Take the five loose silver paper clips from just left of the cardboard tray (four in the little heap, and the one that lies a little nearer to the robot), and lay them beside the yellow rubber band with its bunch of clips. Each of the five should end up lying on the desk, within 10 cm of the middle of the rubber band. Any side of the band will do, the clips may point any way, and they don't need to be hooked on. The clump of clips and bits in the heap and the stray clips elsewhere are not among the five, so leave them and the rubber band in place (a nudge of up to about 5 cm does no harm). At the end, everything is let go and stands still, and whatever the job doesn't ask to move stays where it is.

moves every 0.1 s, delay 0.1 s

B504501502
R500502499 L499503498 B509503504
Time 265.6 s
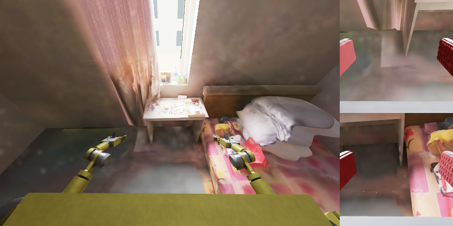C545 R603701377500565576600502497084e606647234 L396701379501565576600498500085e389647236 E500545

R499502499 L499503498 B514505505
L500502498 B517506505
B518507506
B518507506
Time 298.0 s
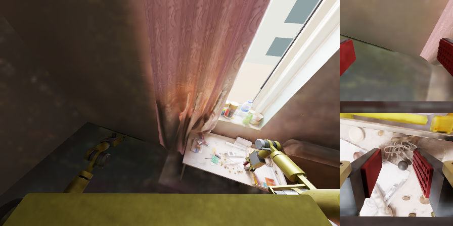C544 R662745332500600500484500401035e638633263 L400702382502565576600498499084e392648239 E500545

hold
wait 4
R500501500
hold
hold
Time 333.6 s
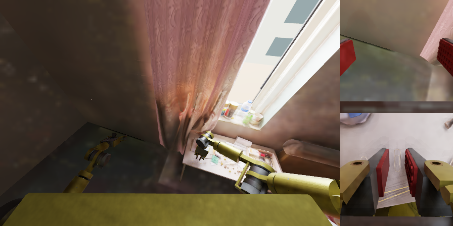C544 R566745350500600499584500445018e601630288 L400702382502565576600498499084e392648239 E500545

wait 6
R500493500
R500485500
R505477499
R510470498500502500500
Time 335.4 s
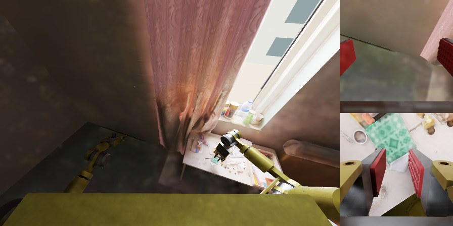C544 R604732343500600500544500410026e626636271 L400702382502565576600498499084e392648239 E500545

R560500487500529500509
R561500487500528500506
R561500488500526500505
R561500487500524500500
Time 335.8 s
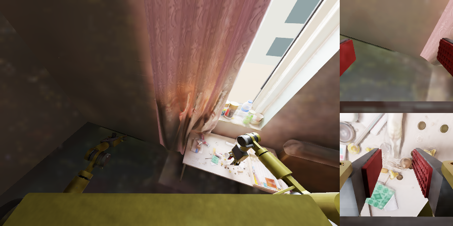C544 R630732338500600500502500400035e632637262 L400702382502565576600498499084e392648239 E500545

R558500488500522500500
R554499489500520500500
R545503491500514500500e507496498
R537509492500508500500e505497501
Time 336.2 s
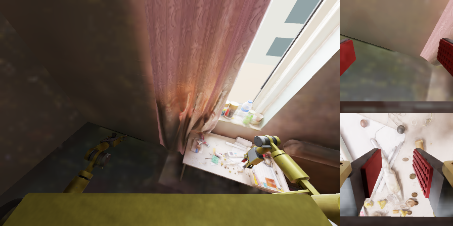C544 R654732332499600500471500404035e638635258 L400702382502565576600498499084e392648239 E500545

R522515495500504500500
R511520497
R504517499
R501511499
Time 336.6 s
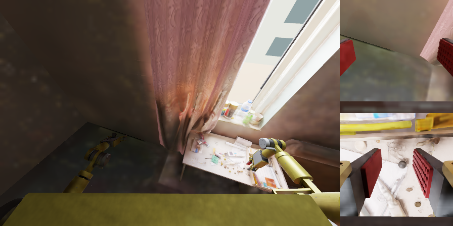C544 R663739330500600500465500406035e640634259 L400702382502565576600498499084e392648239 E500545

R500505500
hold
hold
hold
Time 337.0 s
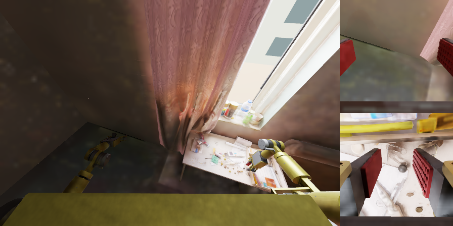C544 R663741330499600500465500406035e639634260 L400702382502565576600498499084e392648239 E500545

R501502500
R502504499
R503505499500499500500
R504505499
R504505499
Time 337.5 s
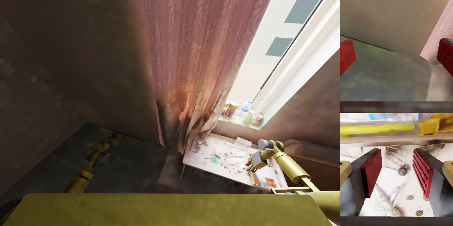C544 R664743330499600500466500406035e639633261 L400702382502565576600498499084e392648239 E500545

R503505500499499500500
R501505500
R500504500
R500503500
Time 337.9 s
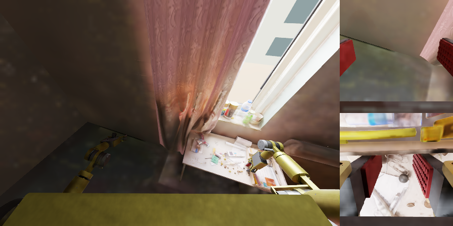C544 R665745330499600499467499406035e640633263 L400702382502565576600498499084e392648239 E500545

R501502500
hold
hold
hold
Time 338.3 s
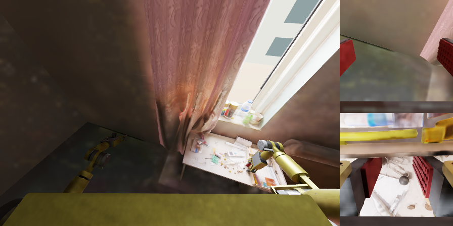C544 R665746330499600499467499406035e640632263 L400702382502565576600498499084e392648239 E500545

hold
hold
hold
R499501500
hold
hold
hold
hold
hold
R500501500
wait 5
R500501500500500500495
R500500500500500500495
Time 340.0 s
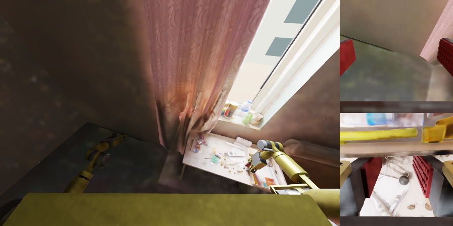C544 R665746330499600499467499406035e640632263 L400702382502565576600498499084e392648239 E500545

R500499500501500500495
R500500499500500500495
R500501499500500500495
R500499501500500500495
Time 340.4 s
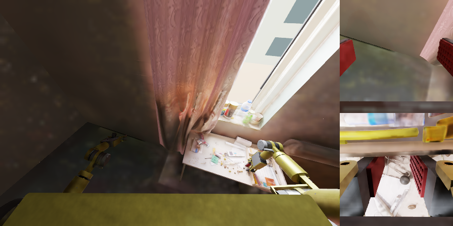C544 R665746330499600500467500406028e640632263 L400702382502565576600498499084e392648239 E500545

R500499500500500500495
R500500500500500500495
R500500500500500500495
R500500501500500500508
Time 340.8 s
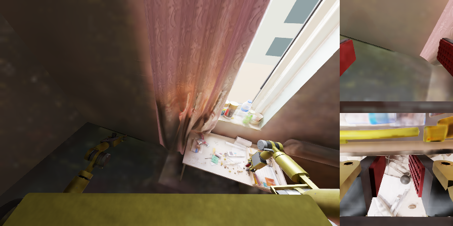C544 R665746330499600500467500406026e640632263 L400702382502565576600498499084e392648239 E500545

hold
hold
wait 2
R500497500
R500495500
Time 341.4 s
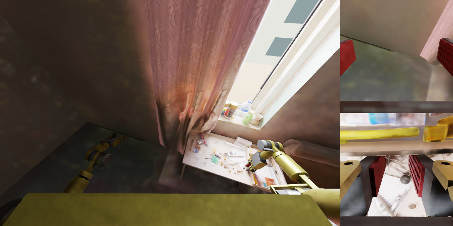C544 R665746330499600500467499406026e640632263 L400702382502565576600498499084e392648239 E500545

R501489500
R501484500
R501483500
R500483500
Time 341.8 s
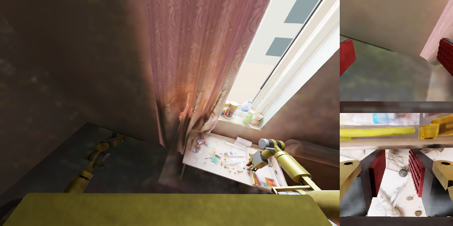C544 R665741330499600499468499405026e640633261 L400702382502565576600498499084e392648239 E500545

R500488501
R501493501
R500497500
hold
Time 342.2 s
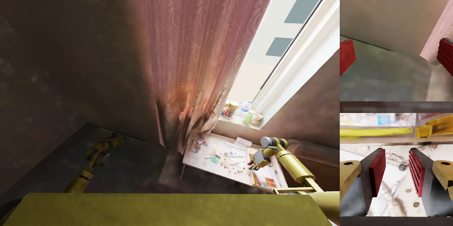C544 R665737330499600500468499405026e641633260 L400702382502565576600498499084e392648239 E500545

hold
hold
R495494502
R490489503
R476491506
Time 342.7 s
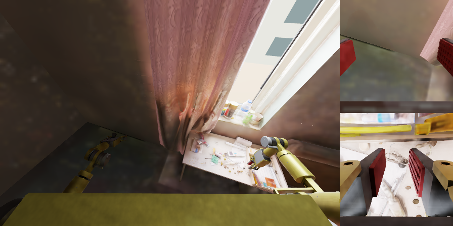C544 R664735330499600499467499405026e640633260 L400702382502565576600498499084e392648239 E500545

R463494508501499500500
R449498509501497500500
R441500510
R438501511500497500500
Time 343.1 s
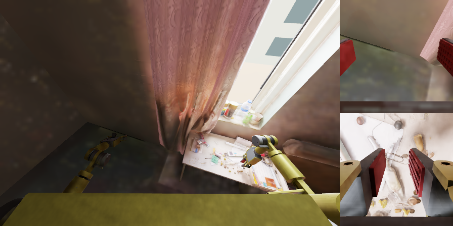C544 R646732334500600500469500405026e633637259 L400702382502565576600498499084e392648239 E500545

R437501512500496501500
R436500512500497501500
R436500512500497500500e461507510
R436500511500496500500e460505511
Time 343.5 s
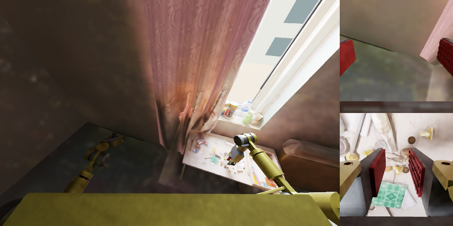C544 R620733338500600500473500404026e620640263 L400702382502565576600498499084e392648239 E500545

R435500511501497501500
R436500511501497501500
R437500511500496501500
R442500510500497501500
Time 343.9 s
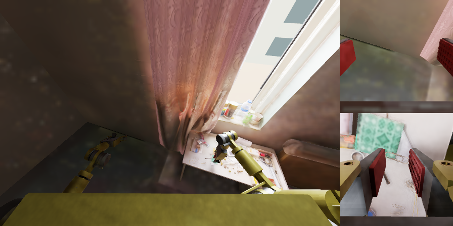C544 R593733343500600500477500403026e605641268 L400702382502565576600498499084e392648239 E500545

R448499510500498500500
R458508508
R469516506500498500500
R483520503e500494511
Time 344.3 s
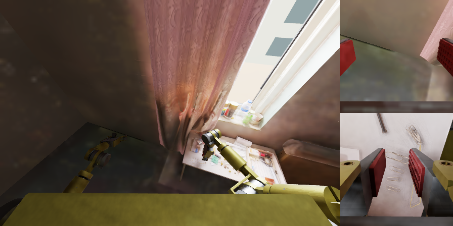C544 R573735347499600500480500402026e595638275 L400702382502565576600498499084e392648239 E500545

R494523501e507496510
R500518500
R501511500
R500505500500500500514
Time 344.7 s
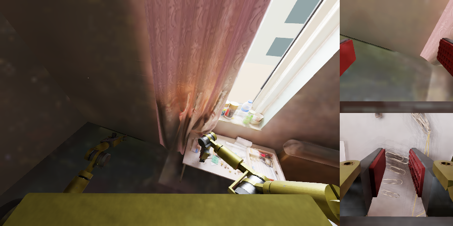C544 R570744348500600500481500402026e595636278 L400702382502565576600498499084e392648239 E500545

R500501500500500500509
R500500500500500500506
hold
hold
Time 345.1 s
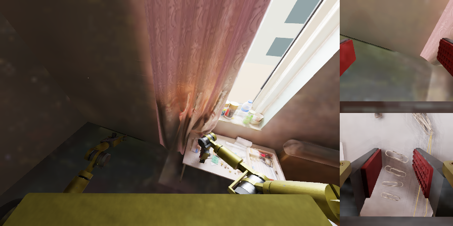C544 R570745348500600500481500402035e595636279 L400702382502565576600498499084e392648239 E500545

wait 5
R500493500
R500487500
R504478500
R507471499500501500500
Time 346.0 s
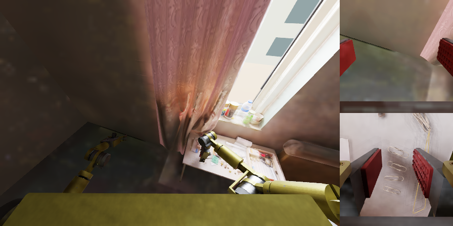C544 R570740348500600500481500402035e596636278 L400702382502565576600498499084e392648239 E500545

R520478497500505500500e522505493
R531486497501507500500e528505491
R546494495501509500495
R555499493500512500495
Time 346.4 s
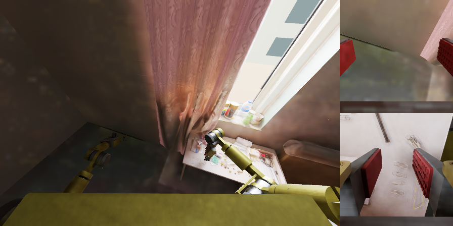C544 R581732347500600501473501404035e604638274 L400702382502565576600498499084e392648239 E500545

R559501492500513499485
R558500492500514500489
R559500492500515500483
R560500493500515499492e516500489
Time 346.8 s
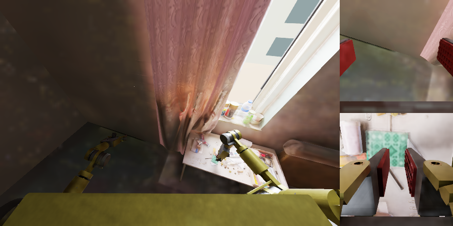C544 R605732343499600501454500411015e615640268 L400702382502565576600498499084e392648239 E500545

R559500492500515500487e514499491
R557500492500515500495
R558499492500515500500
R558499492500514500500
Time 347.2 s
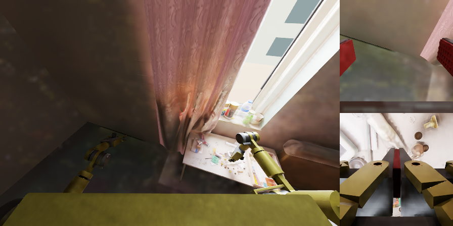C544 R630732340499600501435500424000e622639264 L400702382502565576600498499084e392648239 E500545

R555500493500512500500
R550499494500510500500
R542503494500507499500
R535508496500505499500
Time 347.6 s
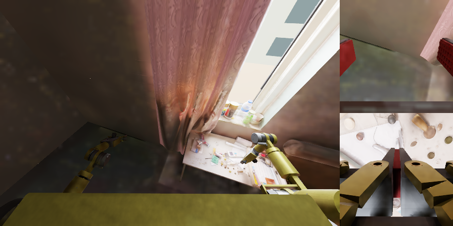C544 R652732336499600501423500436000e631636263 L400702382502565576600498499084e392648239 E500545

R522514497
R510518498
R503515498
R501510499
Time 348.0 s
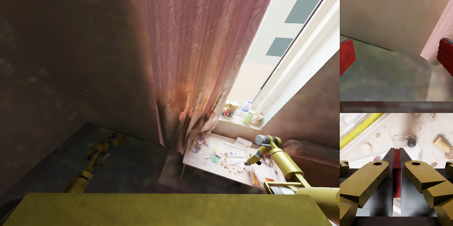C544 R660738335500600501421501439000e634634265 L400702382502565576600498499084e392648239 E500545

R501505500
hold
hold
hold
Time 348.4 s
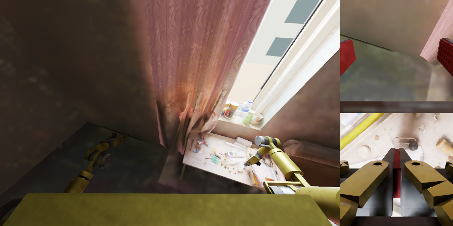C544 R661740335500600501421500439000e634634265 L400702382502565576600498499084e392648239 E500545

R503501497
R505502494
R506503493
R507505492
R505507494
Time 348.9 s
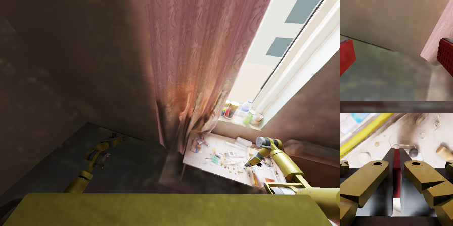C544 R662741333500600501421500439000e635634264 L400702382502565576600498499084e392648239 E500545

R502508497
R501507499
R500506500
R499504500
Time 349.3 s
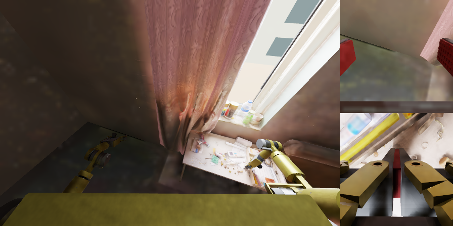C544 R664745331500600501421500439000e635634264 L400702382502565576600498499084e392648239 E500545

R500502500
R500501500
R500501500
R501501501500493501500
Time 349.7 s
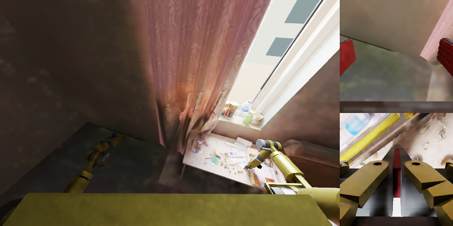C544 R664746331500600501421500439000e635634264 L400702382502565576600498499084e392648239 E500545

R502500502500486500500
R504499503500478499500
R503500503500470500500
R504500503500468500500
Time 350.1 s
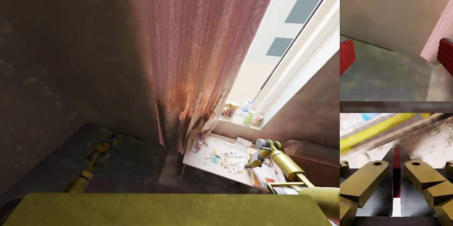C544 R664746333500600501436501423000e637633265 L400702382502565576600498499084e392648239 E500545

R504500502499468500500
R504499502500474500500
R504499502500479500500
R502496500500489500500
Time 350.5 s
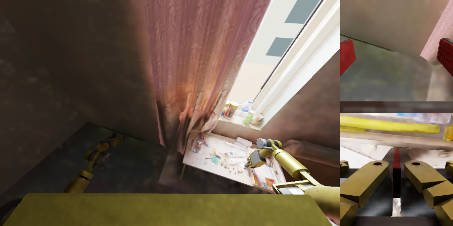C544 R665746334499600501478501402000e642630266 L400702382502565576600498499084e392648239 E500545

R501492500
R500489500500501500514
R500487500500503499512
R499490498500507499537
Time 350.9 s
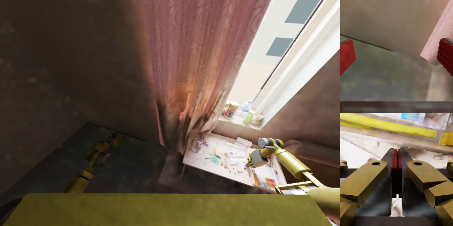C544 R665742334499600501487500401005e644630265 L400702382502565576600498499084e392648239 E500545

R497494496500510500528
R496499494500511500518
R495503494500511500500e490508494
R497505496500507501500
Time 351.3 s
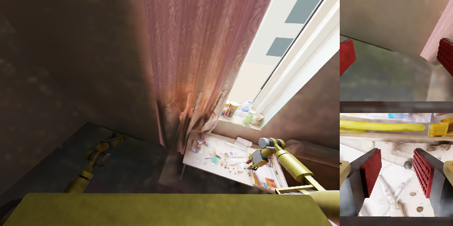C544 R665740332500600501474500404036e643631262 L400702382502565576600498499084e392648239 E500545

R498506499500504501500
R500503500
hold
hold
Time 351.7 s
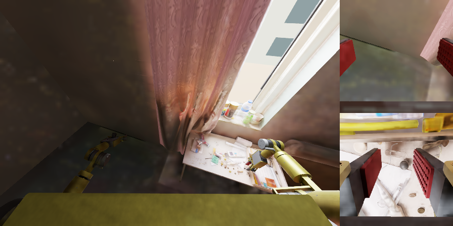C544 R664742331499600500467500406036e641632262 L400702382502565576600498499084e392648239 E500545

hold
R501502500
R502504500
R502505500
R502506500
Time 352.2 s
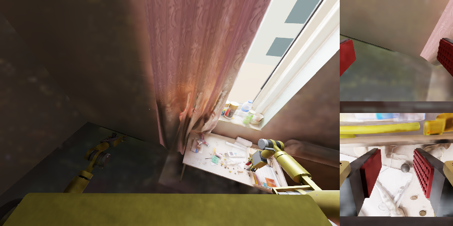C544 R665743331499600500466500406036e641632262 L400702382502565576600498499084e392648239 E500545

R502505499
R501505499
R500504500
R500502500
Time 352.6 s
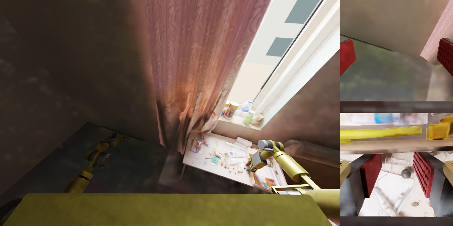C544 R665745331499600500466500406036e641632263 L400702382502565576600498499084e392648239 E500545

hold
R500501500
hold
hold
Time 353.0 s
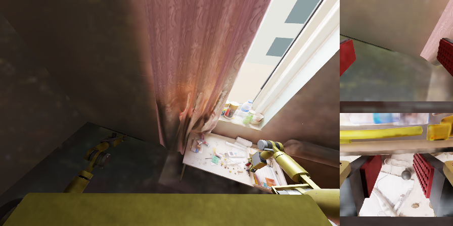C544 R665746331499600500466500406036e640632263 L400702382502565576600498499084e392648239 E500545

hold
hold
hold
R500501500
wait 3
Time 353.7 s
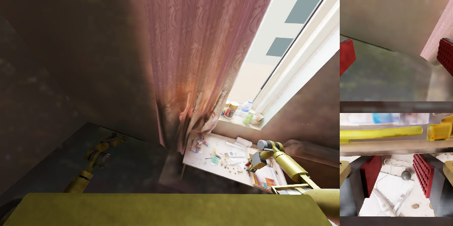C544 R665746331499600500466500406036e640632263 L400702382502565576600498499084e392648239 E500545

hold
hold
R500501500
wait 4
R500500500499500500495
R500500500499500500495
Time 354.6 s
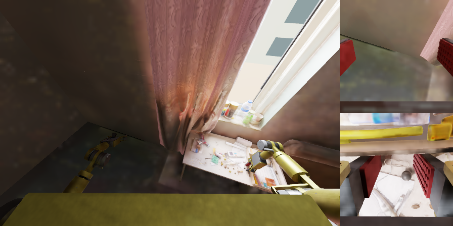C544 R665746331499600500466500406036e640632264 L400702382502565576600498499084e392648239 E500545

R500500501500500500495
R500500500500501500495
R500500500500500500495
R500500500500500500495
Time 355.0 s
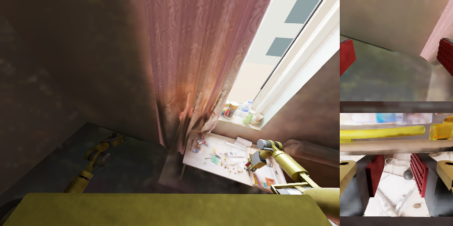C544 R665746331499600500466500406029e640631265 L400702382502565576600498499084e392648239 E500545

R500500500500501500495
R500500500500500500495
R500500500500500500495
R500500500500500500508
